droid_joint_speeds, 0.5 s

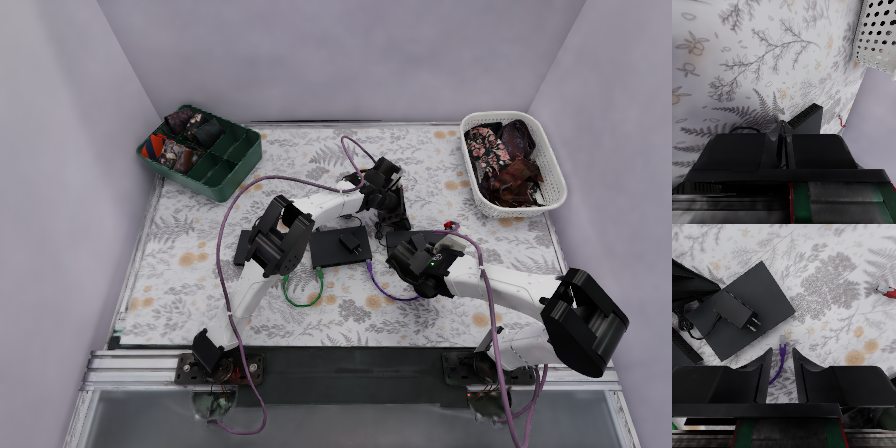R joints 48 76 38 -42 44 77, 214 -203 50, 60 -37 -71, -53 -85 -1, 30. L joints -43 142 114 -25 20 -46, 374 -156 20, 17 -63 -75, -13 -77 62, 0. Camera -188 19 950, 52 2 -85, 0 -100 -2

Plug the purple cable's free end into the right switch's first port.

[0.01, 0.10, -0.08, 0.15, 0.00, 0.05, 0.67, 0.00, 0.00, 0.02, -0.02, 0.00, 0.00, 1.00]
